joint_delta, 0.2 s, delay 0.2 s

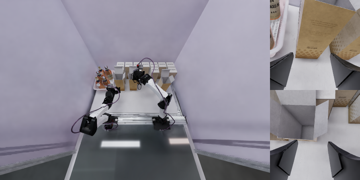R joints 43 108 119 -52 33 30, 402 -30 308, 84 4 -54, 1 -100 -7, 64. L joints -16 57 20 31 -9 -18, 339 228 184, 99 -11 -10, -8 -95 29, 79. Camera -165 11 956, 53 -1 -85, 0 -100 1

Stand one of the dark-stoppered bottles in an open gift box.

R508512527446533497499 L621559531566543604488
